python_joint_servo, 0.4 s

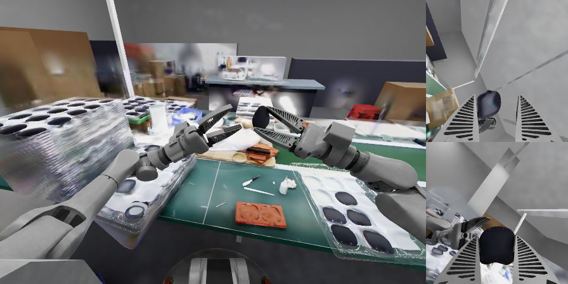R joints -94 -42 7 -105 35 29 50, 247 -132 412, 46 85 26, 66 -52 53, 72. L joints 55 26 23 -70 -93 61 -57, 274 -40 406, 11 -87 48, -35 42 84, 83. Base. Camera -236 24 613, 87 0 -50, 0 -100 0
right.servo_j([-1.640, -0.737, 0.125, -1.836, 0.607, 0.510, 0.877])
right.gripper.move(0.072)
left.servo_j([0.965, 0.456, 0.394, -1.227, -1.615, 1.064, -0.989])
left.gripper.move(0.083)
base.move(0.000, 0.000, 0.000)

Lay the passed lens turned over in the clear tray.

right.servo_j([-1.811, -0.778, 0.244, -1.894, 0.636, 0.393, 0.807])
right.gripper.move(0.061)
left.servo_j([1.070, 0.657, 0.310, -1.411, -1.746, 1.055, -0.773])
left.gripper.move(0.085)
